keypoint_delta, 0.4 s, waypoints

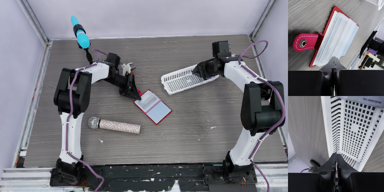R 217 862 609, -20 83 52, 28 56 -78, 0. L -46 926 515, 79 61 -10, 61 -79 -5, 0. Camera 960, -2 87 49, 100 2 0

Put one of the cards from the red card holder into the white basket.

R500514499501503495499497501 L500501501500498498500498498
